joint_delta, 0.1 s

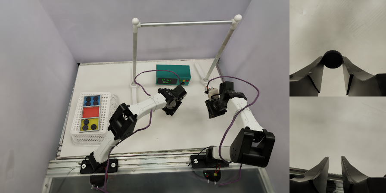R joints -12 78 56 -55 -7 -27, 234 -351 101, 23 6 -97, 26 -97 0, 22. L joints -56 131 114 -51 -5 -13, 288 -108 67, 27 -25 -93, -67 -74 1, 29. Camera -112 48 926, 52 -1 -86, -4 -100 -1

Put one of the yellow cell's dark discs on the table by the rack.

R500500500500500500499 L473658744411509532489
